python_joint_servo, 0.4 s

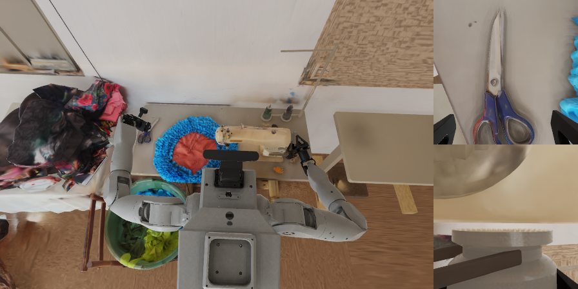R joints 2 -60 30 81 46 8 -55, 559 -442 172, 85 41 32, -35 0 94, 74. L joints 17 47 -9 -73 3 48 51, 659 516 118, 43 -20 -88, -44 -90 -1, 76. Camera -185 41 1474, 47 0 -88, 2 -100 1
right.servo_j([0.037, -1.047, 0.530, 1.409, 0.797, 0.148, -0.954])
right.gripper.move(0.074)
left.servo_j([0.302, 0.815, -0.154, -1.277, 0.050, 0.838, 0.895])
left.gripper.move(0.076)

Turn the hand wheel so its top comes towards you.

right.servo_j([0.039, -1.045, 0.528, 1.408, 0.797, 0.149, -0.950])
right.gripper.move(0.090)
left.gripper.move(0.077)
